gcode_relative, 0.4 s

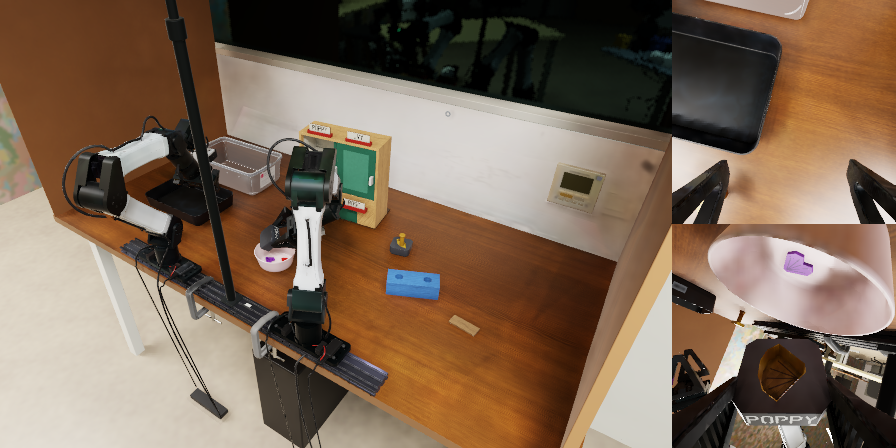R 193 10 110, -41 76 -51, -71 -61 -34, 60. L 211 305 162, 48 13 -87, 26 -97 0, 81. Camera -598 -742 901, 67 47 -57, 57 -82 -1

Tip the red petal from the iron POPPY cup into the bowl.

T1 G91 G1 X-1.1 Y-0.6 Z-0.1 A-0.3 B-0.1 C0.0 S19.4
T2 G91 G1 X0.0 Y0.0 Z0.0 A0.0 B0.0 C0.0 S81.2
